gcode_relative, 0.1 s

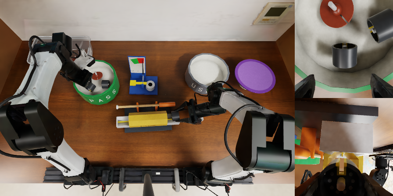R 247 -131 101, -6 84 -54, -99 -10 -5, 45. L 394 293 156, 15 -3 -99, -44 -90 -4, 62. Camera 43 1 785, 39 1 -92, 1 -100 0

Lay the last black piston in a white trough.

T1 G91 G1 X-2.0 Y1.6 Z-0.8 A0.8 B0.4 C-0.2 S32.5
